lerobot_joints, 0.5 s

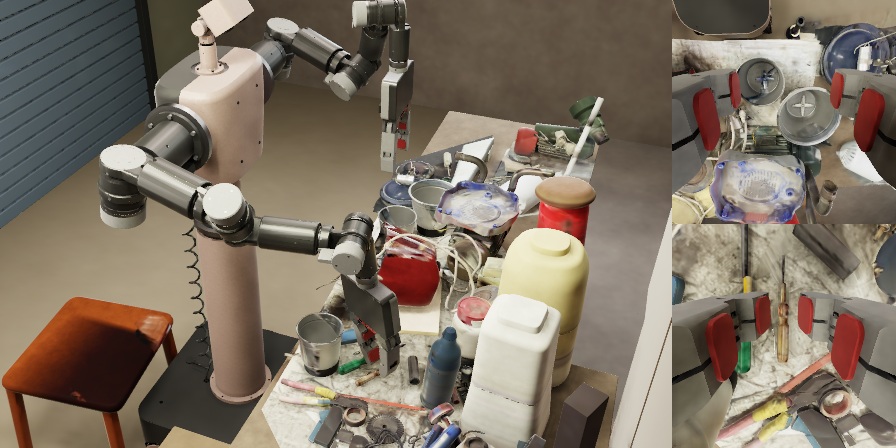R joints -10 81 32 -20 65 83 -50, 530 -275 28, 11 12 -99, 82 -57 2, 34. L joints -165 -108 123 -76 -44 144 119, 390 278 254, -1 6 -100, 6 100 6, 100. Camera 883 -1532 1310, -29 77 -56, 94 35 0
{"right_j1.pos": -10.0, "right_j2.pos": 80.6, "right_j3.pos": 31.5, "right_j4.pos": -19.7, "right_j5.pos": 64.7, "right_j6.pos": 83.4, "right_j7.pos": -49.6, "right_grip.pos": 32, "left_j1.pos": -165.4, "left_j2.pos": -107.9, "left_j3.pos": 122.7, "left_j4.pos": -75.8, "left_j5.pos": -44.0, "left_j6.pos": 143.7, "left_j7.pos": 118.8, "left_grip.pos": 95}

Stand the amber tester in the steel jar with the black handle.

{"right_j1.pos": -11.0, "right_j2.pos": 80.5, "right_j3.pos": 31.4, "right_j4.pos": -19.8, "right_j5.pos": 64.8, "right_j6.pos": 82.4, "right_j7.pos": -49.7, "right_grip.pos": 27, "left_j1.pos": -165.4, "left_j2.pos": -107.9, "left_j3.pos": 122.7, "left_j4.pos": -75.8, "left_j5.pos": -44.0, "left_j6.pos": 143.7, "left_j7.pos": 118.8, "left_grip.pos": 95}
